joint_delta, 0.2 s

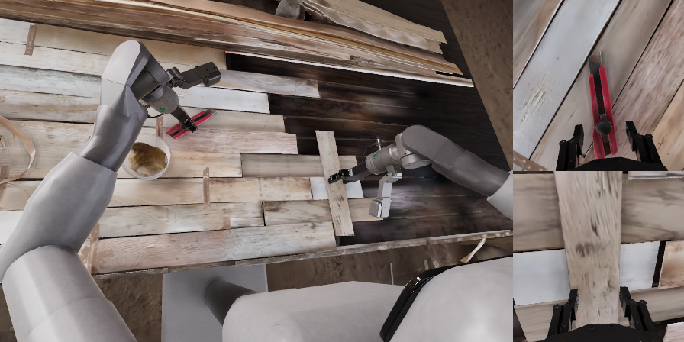R joints 97 67 -125 -102 -39 -45 38, 348 -300 26, 0 12 -99, -2 99 12, 51. L joints -42 32 37 -83 15 61 -72, 514 166 54, 23 -35 -91, -82 -57 0, 54. Camera 145 195 701, 31 -30 -90, -8 -95 29

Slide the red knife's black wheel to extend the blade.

R490533507514457474418479 L492516528504428500557476
